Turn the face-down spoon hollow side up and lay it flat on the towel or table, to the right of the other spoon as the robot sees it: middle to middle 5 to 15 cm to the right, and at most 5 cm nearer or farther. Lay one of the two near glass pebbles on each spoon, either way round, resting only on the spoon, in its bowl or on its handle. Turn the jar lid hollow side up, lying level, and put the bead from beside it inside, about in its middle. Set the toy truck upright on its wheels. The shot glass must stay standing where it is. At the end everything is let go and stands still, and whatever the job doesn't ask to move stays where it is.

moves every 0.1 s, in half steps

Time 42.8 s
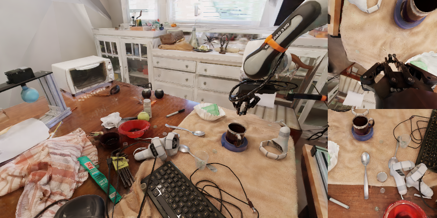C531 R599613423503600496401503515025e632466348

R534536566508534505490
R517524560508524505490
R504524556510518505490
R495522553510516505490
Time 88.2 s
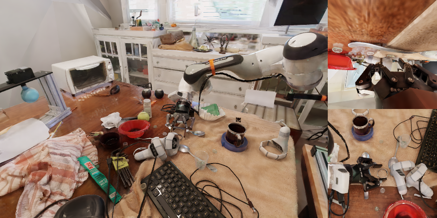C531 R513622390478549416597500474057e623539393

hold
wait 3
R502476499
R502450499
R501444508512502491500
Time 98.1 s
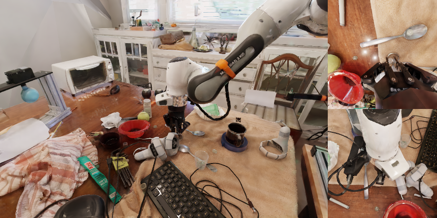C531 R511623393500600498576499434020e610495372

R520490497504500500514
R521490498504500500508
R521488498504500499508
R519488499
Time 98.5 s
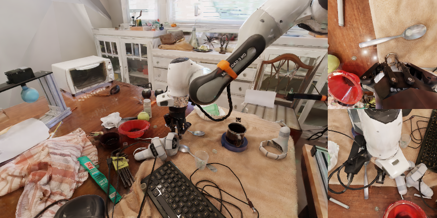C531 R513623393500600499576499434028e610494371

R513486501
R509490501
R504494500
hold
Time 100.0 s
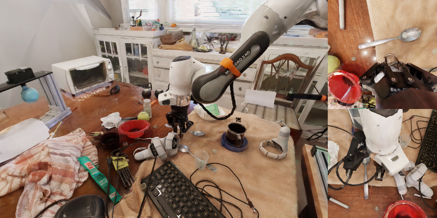C531 R515622393500600500576500434028e611492370

R494500500
R494500502
R496498501
hold
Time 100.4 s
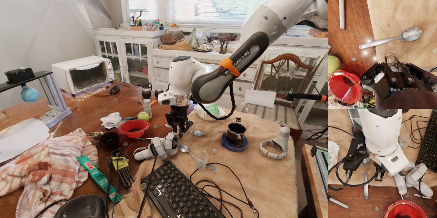C531 R514622393500600500575500434028e611492370

hold
hold
hold
R494500496500500500483
R490500495500500500483
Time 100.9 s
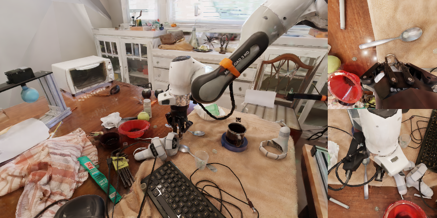C531 R514622393500600500575500434025e611493370

R490500495500500500475
R490500495500500500484
R494500496499500498492
R497500497
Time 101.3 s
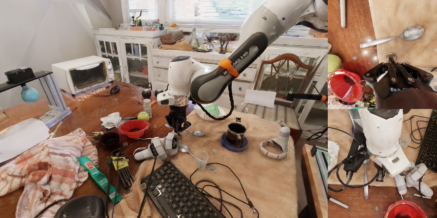C531 R513622393499600500575500434001e611493370

hold
hold
hold
hold
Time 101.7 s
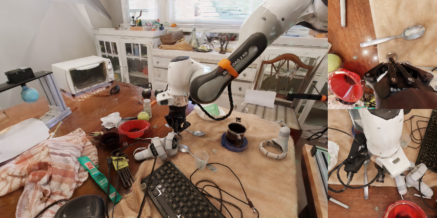C531 R512622393499600500575500434001e611493371

R504498499
hold
R503502501
R503506501
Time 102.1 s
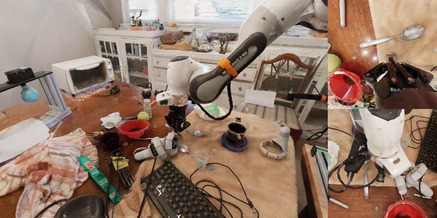C531 R512622393500600499575500434001e610493370

R500512500
R500514500
R501512502
R500508504
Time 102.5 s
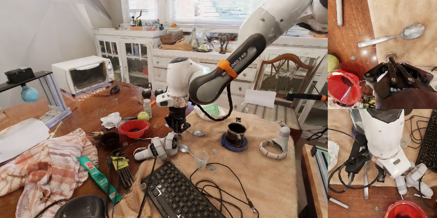C531 R513623392501600499575499434001e610494371

R504506505
R508504505
R512504504
R516504502
R518504502
R522504502
R522504502
R522504502
R522504502
R522504502
R520496501503500501514
R517490500503498501508
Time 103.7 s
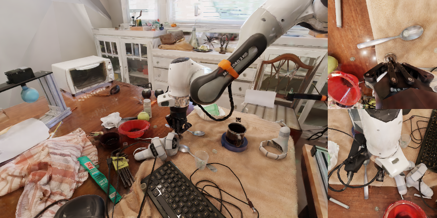C531 R514623392501600499575498434007e611493371

R513482499503498501515
R504476500503498503506
R498478501503498503507
R494480500
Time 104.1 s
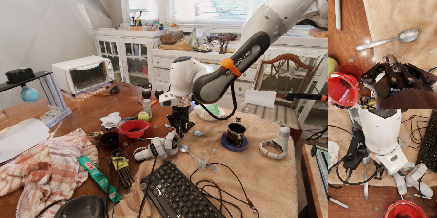C531 R516622392502600499575498434017e612492370

R491482499
R491486499
R490486497
R490488497
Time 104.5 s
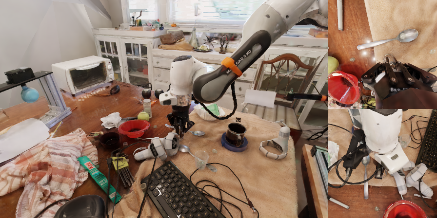C531 R516621392501600500576499434017e612491370

R493490498
R497496499
hold
hold
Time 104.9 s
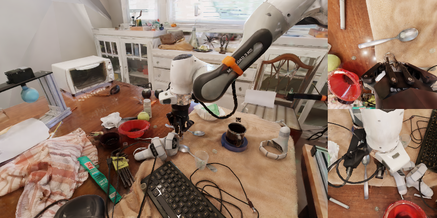C531 R515620392500600500576500435017e612490369

hold
hold
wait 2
R494504502500500500492
R491508505500500500492
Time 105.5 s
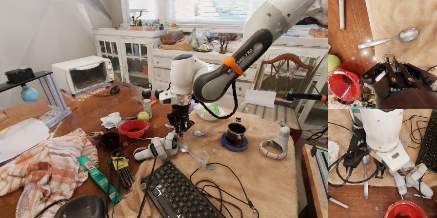C531 R516620392500600500576500435012e612490369

R488510507500500500485
R484514508500500500492
R484514508500500500494
R484514508
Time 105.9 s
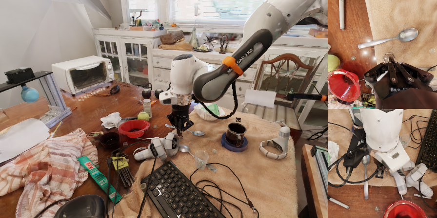C531 R516620392500600500576500435000e612491370

R484518508
R485520510
R486522509
R488522509
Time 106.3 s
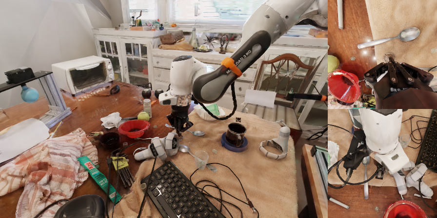C531 R515622392500600499576500434000e612492370

R488518509
R488514509
R492512507
R495510504
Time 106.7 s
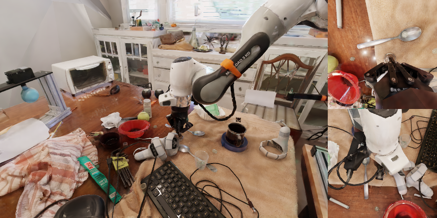C531 R515623392500600499576500435000e612492371

R498508501
R502506499
R506506498
R507506495
R507506495
R507506495
R507504497
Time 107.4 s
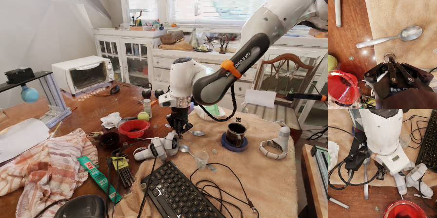C531 R515623392500600499576500435000e611493371

R507504497
R506494500502502499514
R506486500502502499511
R506478500502502499520
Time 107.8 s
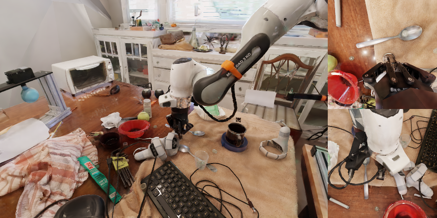C531 R515623391499600500576500435012e612492370

R506472500499502498512
R508474499499500498510
R509478496
R509482495
